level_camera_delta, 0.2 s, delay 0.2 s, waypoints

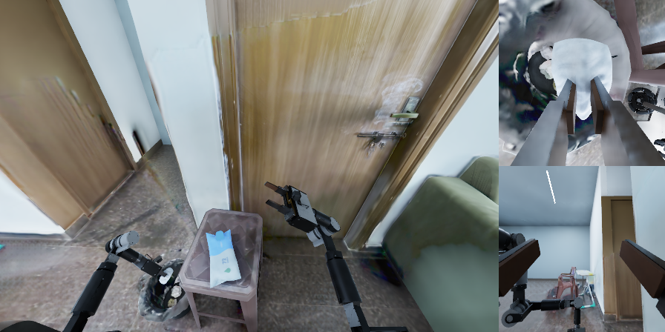R 63 386 394, -84 -54 2, 2 0 100, 74. L -431 927 379, 44 90 0, 79 -39 -47, 10. Base. Camera 1239, 0 58 82, 100 1 0

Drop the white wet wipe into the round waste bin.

R500500500500501500501 L500501500500500500530 B500500500
